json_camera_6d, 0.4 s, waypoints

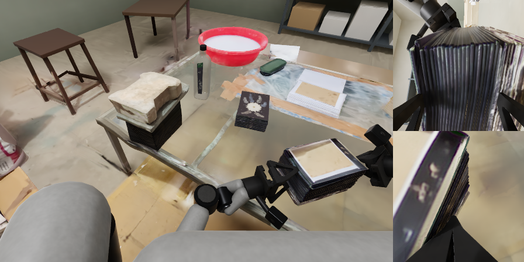R 444 96 569, -45 9 89, 77 -47 43, 0. L 257 130 537, 97 -21 12, 6 70 72, 77. Base. Camera 561, 0 -70 -71
{"right": {"position": [0.444, 0.096, 0.569], "rotation": [-0.454, -0.880, -0.138, 0.771, -0.466, 0.434], "gripper": 0.000}, "left": {"position": [0.257, 0.130, 0.537], "rotation": [0.234, 0.687, -0.688, 0.059, 0.696, 0.715], "gripper": 0.077}, "base": [0.000, 0.000, 0.000]}

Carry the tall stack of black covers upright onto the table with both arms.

{"right": {"position": [0.422, 0.100, 0.575], "rotation": [-0.439, -0.880, -0.181, 0.744, -0.469, 0.477], "gripper": 0.000}, "left": {"position": [0.266, 0.126, 0.532], "rotation": [0.222, 0.694, -0.684, 0.095, 0.683, 0.724], "gripper": 0.077}, "base": [0.000, 0.000, 0.000]}
